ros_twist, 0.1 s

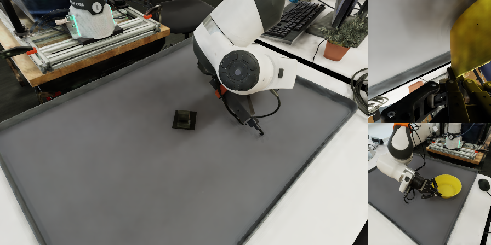R 628 223 68, -28 81 -52, -90 -3 43, 5. Camera 920 -354 475, -52 46 -72, 66 75 1

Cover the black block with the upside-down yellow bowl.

twist: {linear: {x: -0.006, y: -0.011, z: 0.109}, angular: {x: -0.07, y: 0.51, z: -0.36}}
gripper: {position: 0.000}
